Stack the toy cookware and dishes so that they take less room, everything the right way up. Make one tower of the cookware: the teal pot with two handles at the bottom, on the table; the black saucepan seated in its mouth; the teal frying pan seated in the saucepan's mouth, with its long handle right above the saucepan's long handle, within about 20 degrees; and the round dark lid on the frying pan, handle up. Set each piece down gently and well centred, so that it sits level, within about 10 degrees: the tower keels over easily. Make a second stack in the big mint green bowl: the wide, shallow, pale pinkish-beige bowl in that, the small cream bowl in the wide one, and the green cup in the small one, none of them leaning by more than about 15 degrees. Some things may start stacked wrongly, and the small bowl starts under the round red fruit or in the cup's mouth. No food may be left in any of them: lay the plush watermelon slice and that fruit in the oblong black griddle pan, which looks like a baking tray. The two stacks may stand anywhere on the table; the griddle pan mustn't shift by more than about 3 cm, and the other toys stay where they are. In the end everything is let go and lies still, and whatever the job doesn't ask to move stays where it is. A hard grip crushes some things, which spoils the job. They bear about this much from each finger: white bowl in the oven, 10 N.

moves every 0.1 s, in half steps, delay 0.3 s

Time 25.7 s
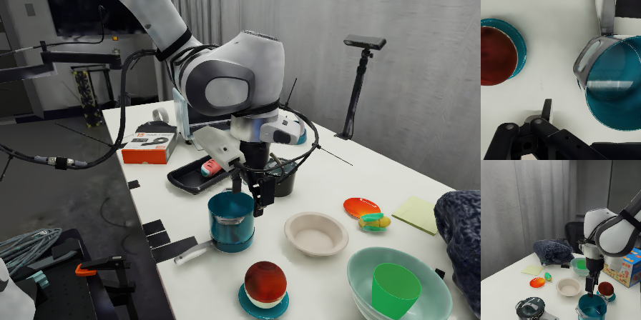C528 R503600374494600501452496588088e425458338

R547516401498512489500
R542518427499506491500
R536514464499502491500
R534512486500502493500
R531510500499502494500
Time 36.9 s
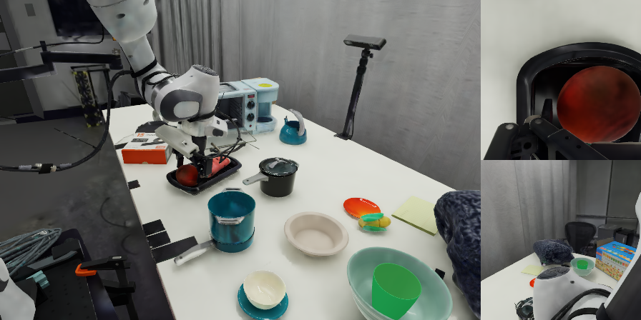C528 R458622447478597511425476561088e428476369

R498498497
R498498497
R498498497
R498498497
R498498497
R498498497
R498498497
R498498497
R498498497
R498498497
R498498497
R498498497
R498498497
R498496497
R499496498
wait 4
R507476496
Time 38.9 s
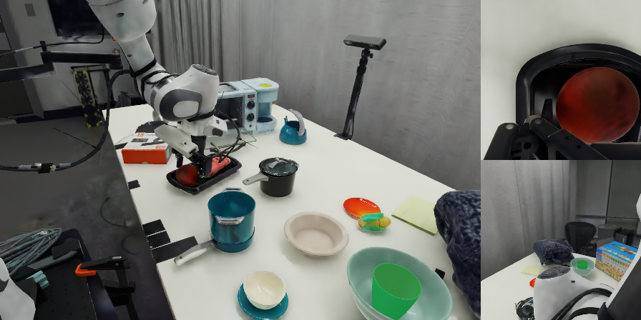C528 R458622446478597511425476561088e428476369

R512452493
R523412481498500497500
R531382470
R547384424494494490500
R557398383492490484500
R565428345489488478500
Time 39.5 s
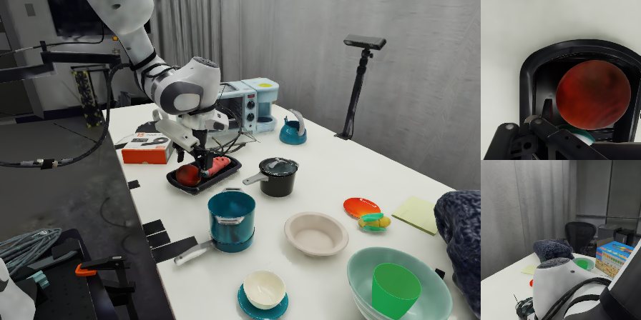C528 R460615446478597511425476561088e426472366

R563450328489486478500
R562464321489484478460
R564470325489484478460
R560472346492484479460
R557474367495484480460
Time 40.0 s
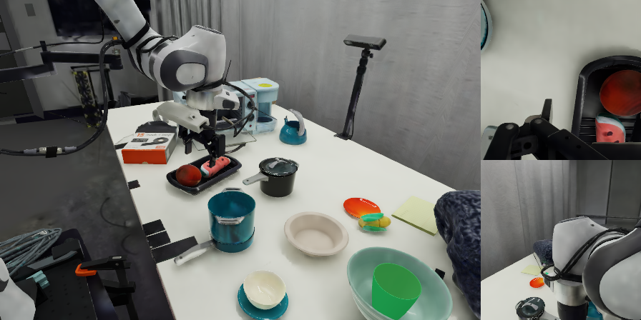C528 R471599425488599506420487559086e420461351

R546478399498486485463
R538482425500490488473
R528488457501492490482
R521494480500492493492
R517496494500492493500
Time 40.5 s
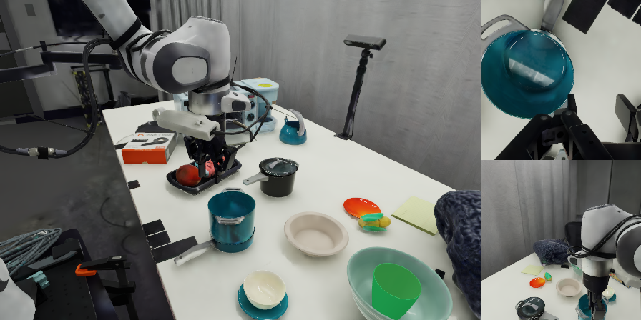C528 R481595398496600500416497554040e415455338

R518498498500494493500
R519498500500494493500
R519498500500494493500
R516498499500496496500
R511500498
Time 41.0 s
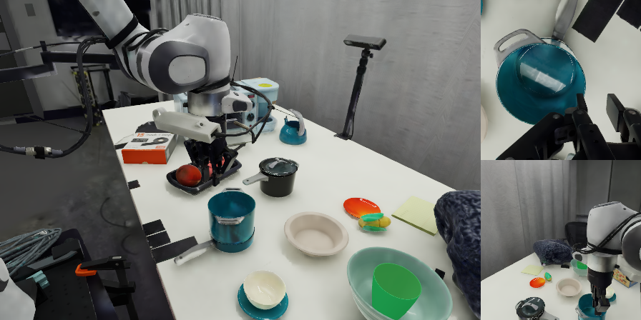C528 R482594395498600500415498553028e414454335

R506500499
R504500502
R502502503
hold
hold
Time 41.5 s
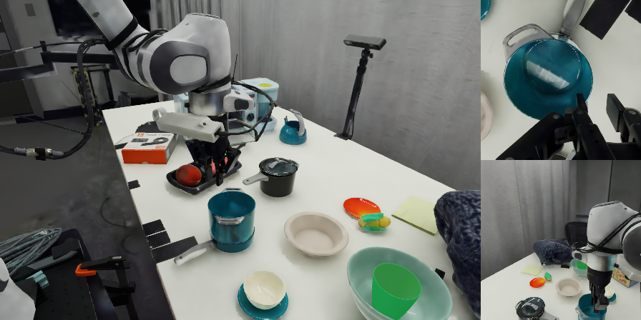C528 R484594394500600500414500552028e414454335

hold
hold
hold
R496524498
R490548492
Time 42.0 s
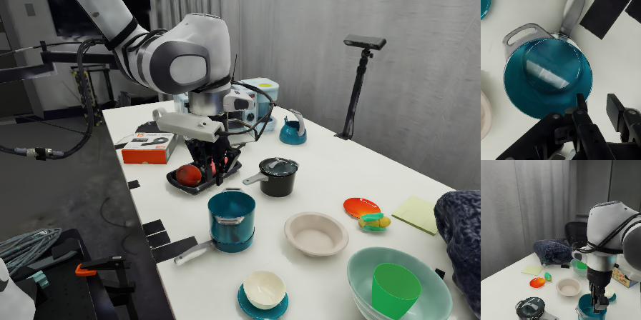C528 R484594394500600500414500551028e415454335

R489568493
R489580493
R491578496
R494574499
R496550500
R497530502
R499512503
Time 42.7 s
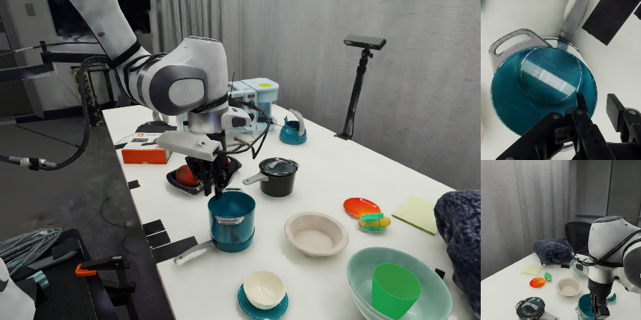C528 R483604393501600499414501551028e419456340

R500504504
R500502504
R499502506
R499502503
hold
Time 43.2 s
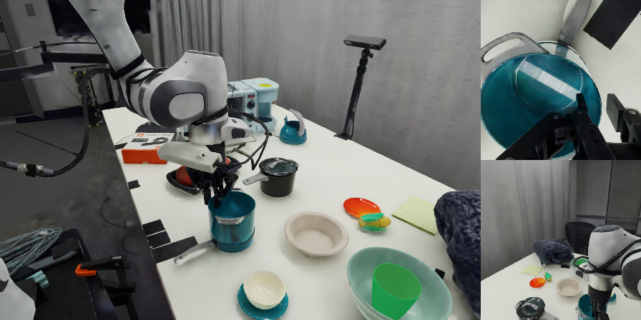C528 R482609393501600499414501551028e422458344

hold
hold
R501502502500500500472
R501502502500500500472
R501500502500500500475
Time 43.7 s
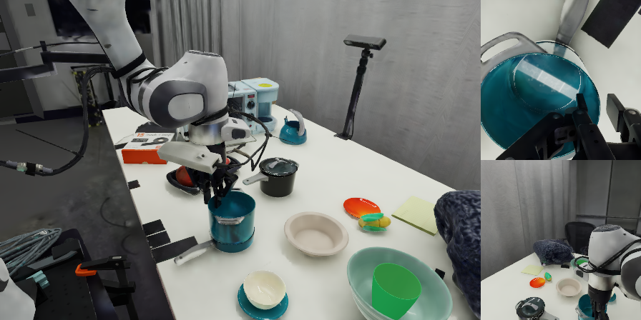C528 R482609393500600500414500552028e422458344

R500500500500500500486
R500500500500500500495
hold
hold
hold
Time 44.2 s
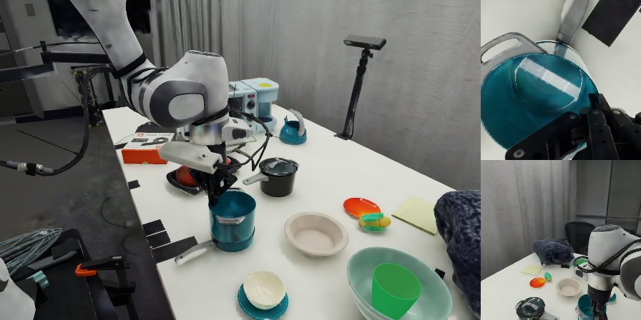C528 R482609394500600500414500552004e421458344

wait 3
R497478499
R497456499
R486434508498522501496
R474412518498542501496
R450416538497562499496
R429428553496572498496
R415454560494578499496
R408478561493580497496
R411500554493580497496
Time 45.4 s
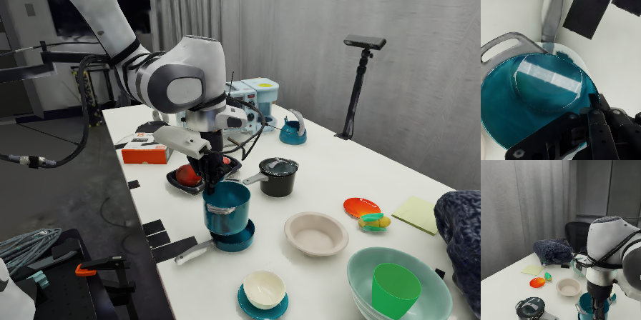C528 R479602398499600500427499568004e418456341

R417516549493580497496
R432526539493572497496
R447534535493566497496
R464536529495546496496
R475532527497528495496
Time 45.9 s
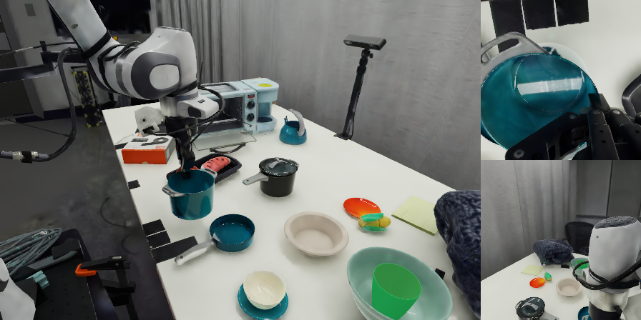C528 R462601411499600499468501595004e413456342

R492520521499516494496
R502508515499508494496
R508498509499504494496
R510492508500504496496
R507490507
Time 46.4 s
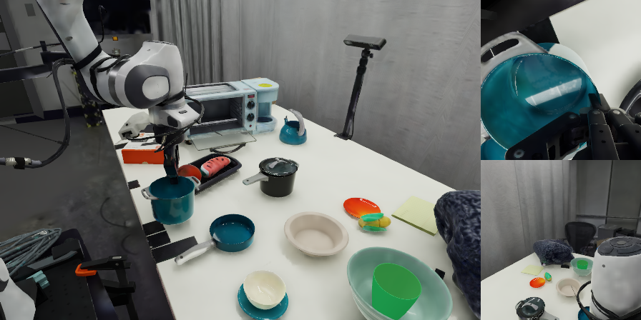C528 R454607415498600497491503600004e414458348

R507490507
R505492504
R503494501
R502496499
R501496497
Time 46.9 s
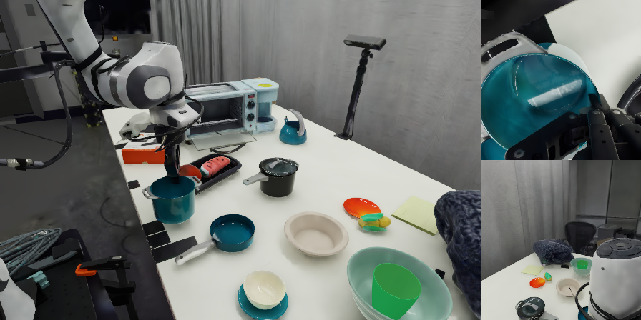C528 R455607416499600497493503600004e414458349

R501496497
R501498497
R501498497
R501498497
hold
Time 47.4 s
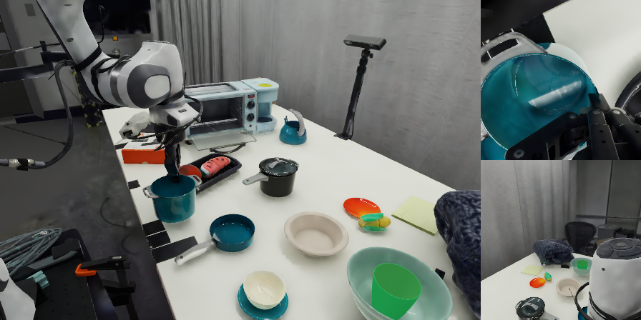C528 R455607417500600497493503600004e414458349

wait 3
R496506498501498497496
R493516500503498493496
R493522500503500493496
R492528498
R493532497
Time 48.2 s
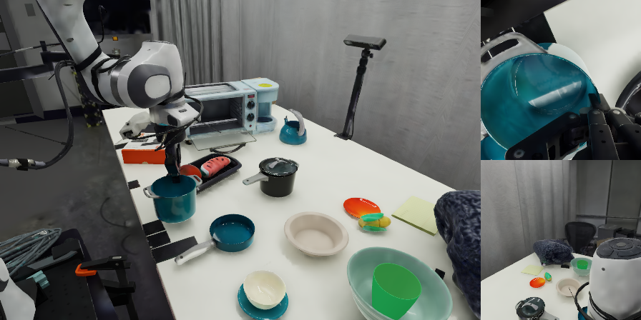C528 R456607416501600497493503600004e414458349

R499534498
R500534500
R500534500
R500532500
R500528500
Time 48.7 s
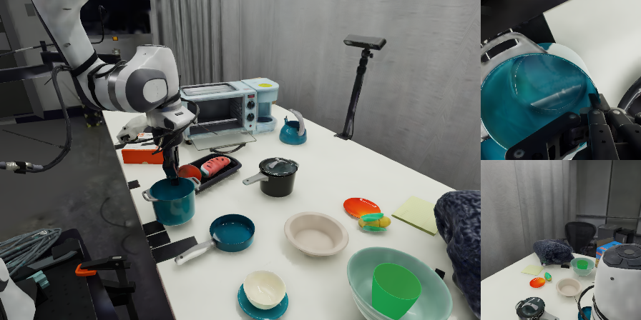C528 R455609416503600497493503600004e414459350

R501522502
R499518503
R499516503
R499514503
R499514503
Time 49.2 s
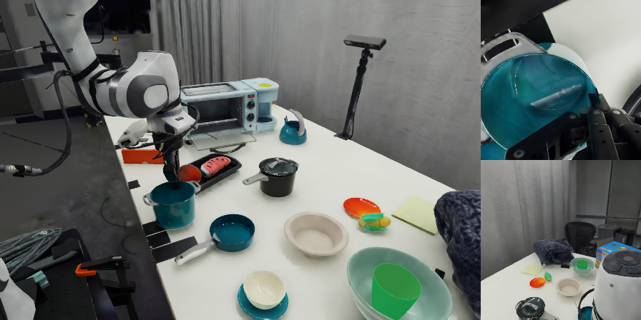C528 R455612416503600497493503600004e415460352

R500514500502500499520
R500510500500500500520
R499506498500500500519
R500502500500500500509
hold
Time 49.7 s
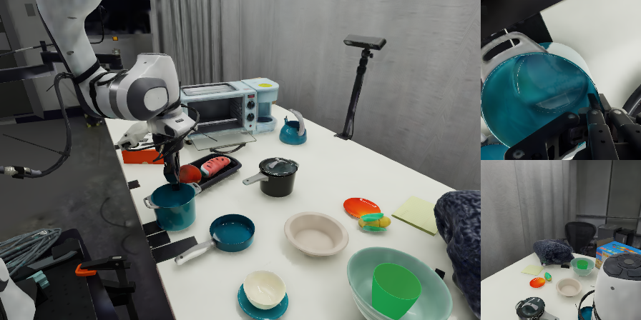C528 R455613416503600498493502600010e415460353

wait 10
R500474500
R498448501
R519416507500492500500
R540390511498486501500
R585394523498476504500
R622408535498468504500
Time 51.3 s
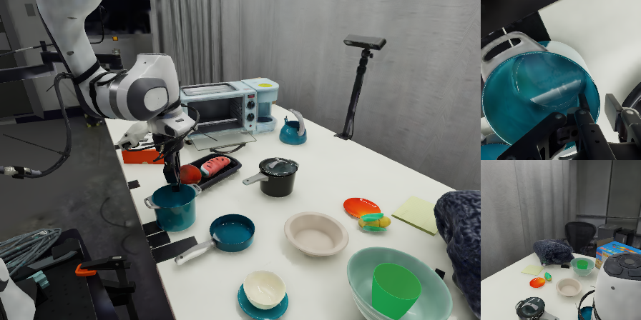C528 R455612417504600499493501600024e415460352

R651434543497464507512
R662456551498464508512
R663474559496462509509
R663486567496462509500
R662492572497462511500
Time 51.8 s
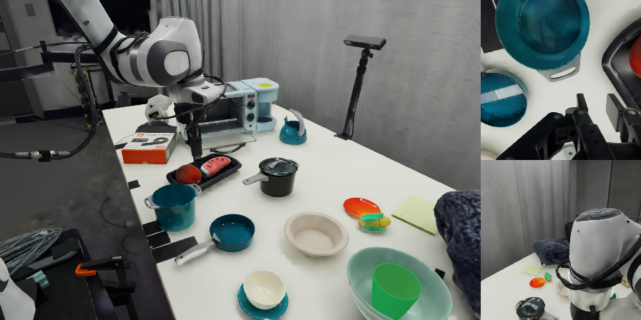C528 R474594422506600500477501597031e416458347

R661492575497462511500
R662502577498462513500
R660512578500462512500
R642534575500464512500
R626552571503468512500
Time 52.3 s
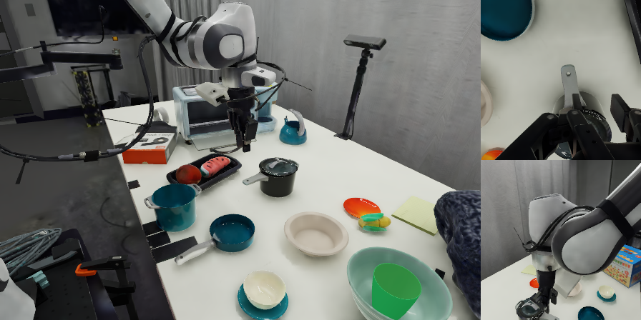C528 R505588430505600499456503590036e428467356

R592560561503476512500
R566556551503482512500
R537538541505488511500
R515518533505492511500
R501504525506496510500
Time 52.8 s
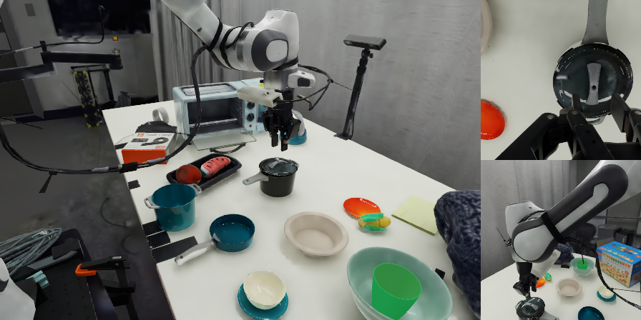C528 R529593438504600498441504581036e442483365

R495498519505496509500
R492496514504496510500
R491498512504496510500
R495500510505498509500
R499504506503498505500
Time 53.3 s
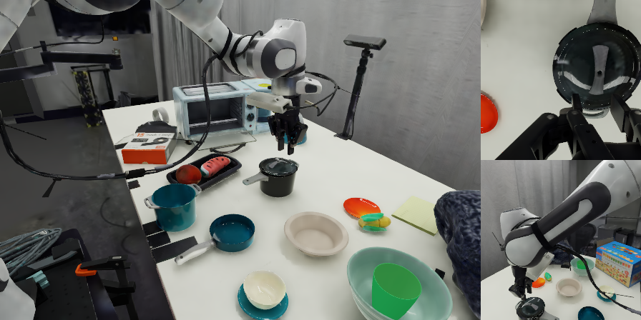C528 R533597441504600498439504579036e447490368

R501504502
hold
hold
hold
hold
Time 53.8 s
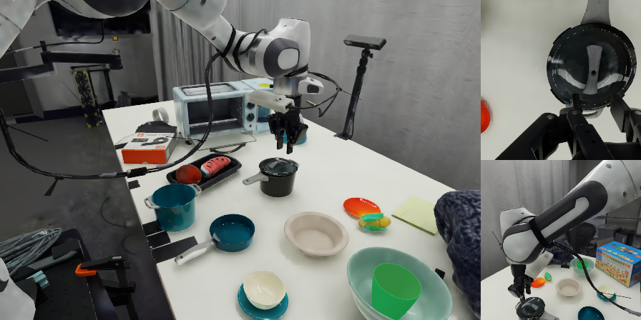C528 R533597443500600500437500578036e448491367

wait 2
R483506487500504500500
R468514478500508500500
R466530476500508500500
R468538478501508497500
R475540482501508497500
R481538488502506496500
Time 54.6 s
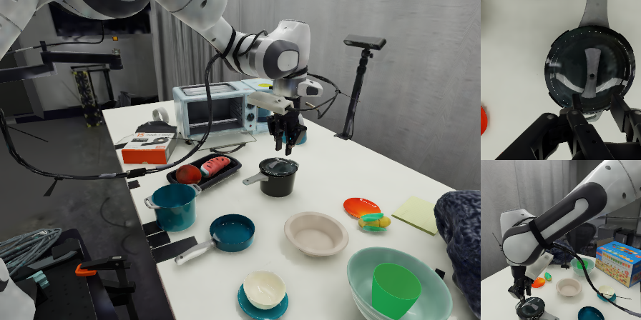C528 R531599442499600500438499578036e448491368

R488524491502506496500
R492514495501504494500
R496506498501504494500
R497504499501504494500
R499504498501504494500
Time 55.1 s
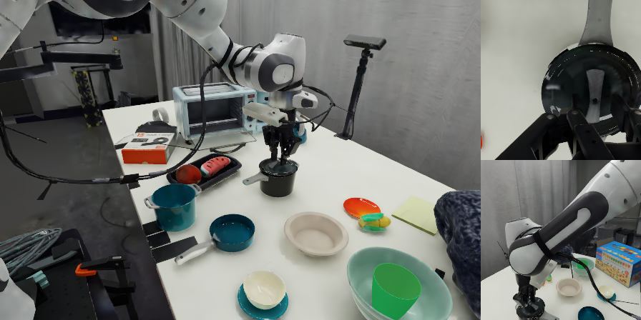C528 R528605440498600499439499579036e448491368

R499504498501504494500
R498502497
R497500495
R498498492
R498498492
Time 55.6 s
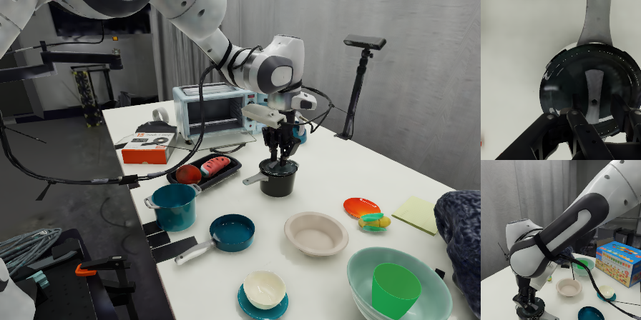C528 R528606441499600500440499580036e447491368

R498498492
R499498494
R500498496
hold
hold
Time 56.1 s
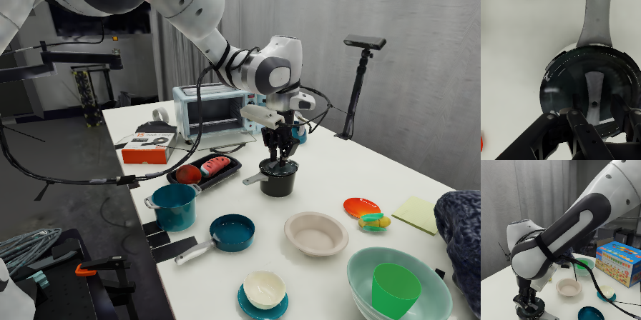C528 R528606440500600500440500580036e447490368

hold
hold
R501498502500500500464
R501498502500500500464
R501498502500500500467
R500500500500500500477
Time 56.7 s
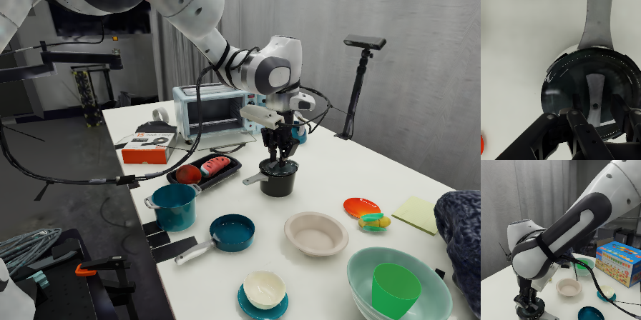C528 R528606440500600500440500580034e447490368

R500500500500500500487
R500500500500500500488
R500500500500500500488
hold
hold
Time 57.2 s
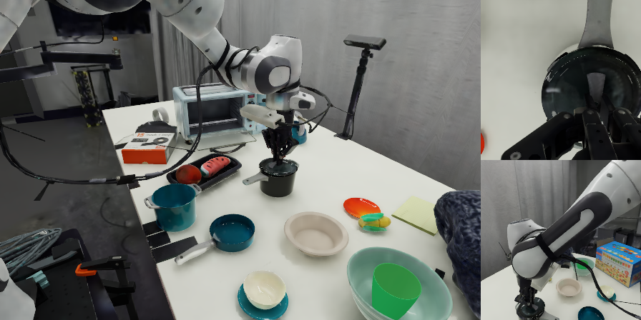C528 R528606440500600500440500580012e446489367

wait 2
R499478498
R498454497
R478430469
R460414438
R433416398
R413422370498498504490
R400434352
R396446346501494502490
R396480346503494501490
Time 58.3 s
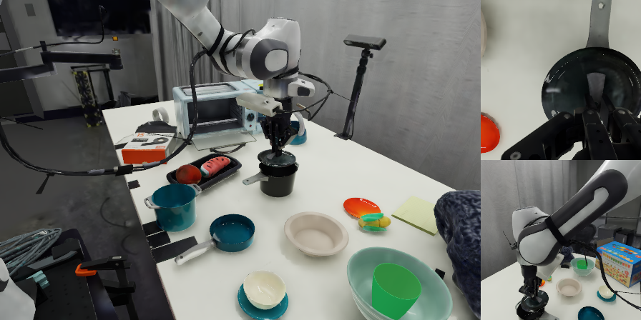C528 R524595433501600500441501581012e441479362

R398510349504492500490
R413560373503492498490
R430596397503492498490
R452610429503494498490
R471610452503494498490
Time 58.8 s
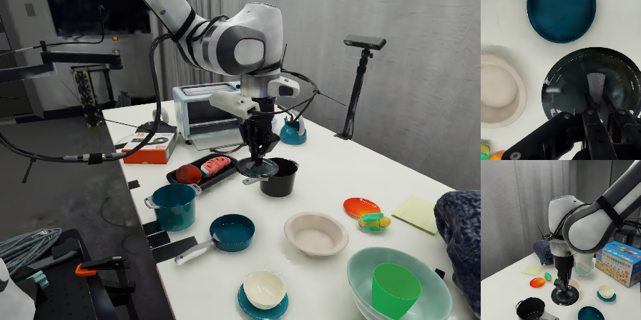C528 R508591407499600498441501581012e429463347

R490588473503496498490
R502570487
R511544498
R515522505
R518510510
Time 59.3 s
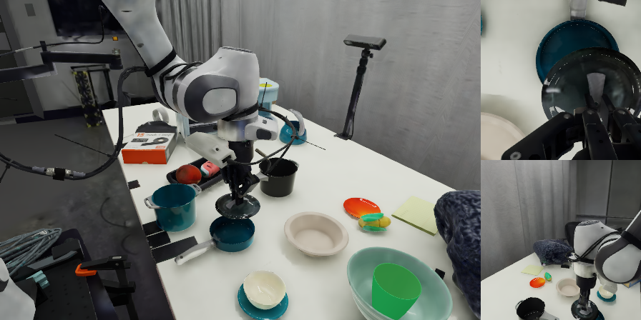C528 R497609393499600498439501580012e429462346

R518504510506498499490
R518502510
R517504508
R514504508
R510504508
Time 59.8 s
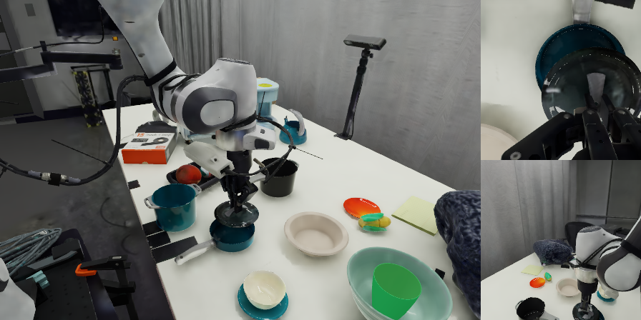C528 R497613392500600498439501579012e431464347

R508504509
R505502509
R504502507
R502500503
hold
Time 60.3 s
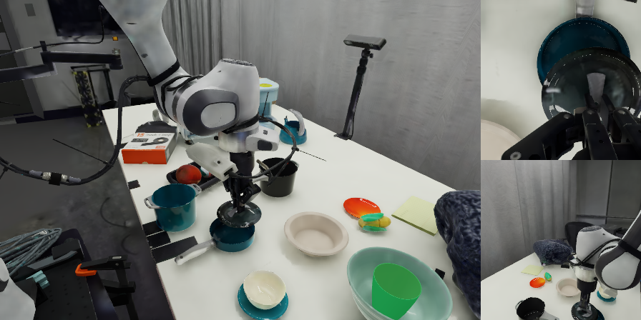C528 R498613393500600500439500579012e432464347

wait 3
R488502484
R478506471
R471508461
R469508461
R472506466
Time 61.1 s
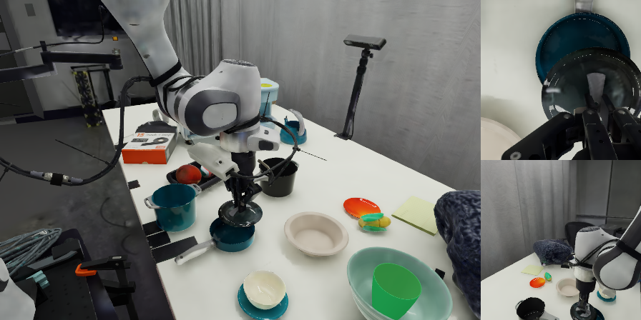C528 R499613393500600500439500579012e432464348

R473504472
R477502479
R481500484
R485502488
R488502491
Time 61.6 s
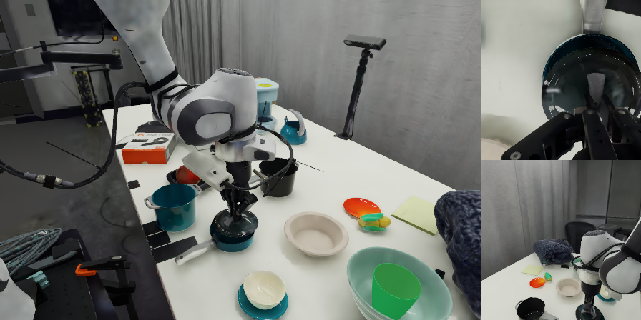C528 R496617388499600500439500579012e433464347

R490502492
R490506492
R491510494
R491508494
R490506495
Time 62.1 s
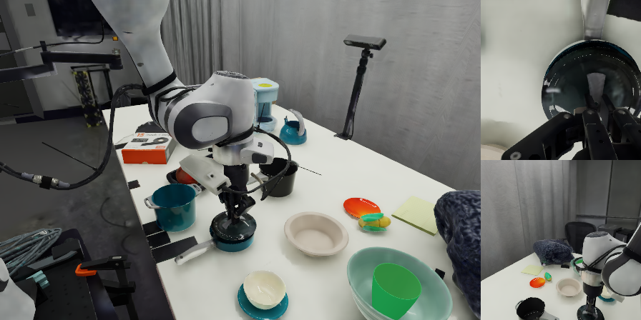C528 R495618387499600500439500579012e433464347

R492504495
R492502495
R492500495
R492500495
R492500495500498500518
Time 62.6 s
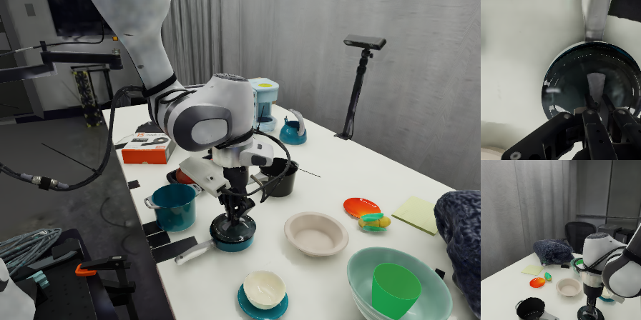C528 R495619387499600500439500579012e433465347

R493498497500498500518
R496496498500500500518
R497496499500500500509
R499496498
R499496498
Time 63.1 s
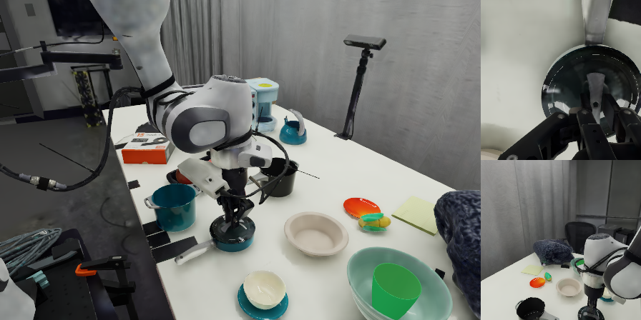C528 R494619386500600500438500579025e433465347

R499496498
R499496498
R500496500
R498496501
hold
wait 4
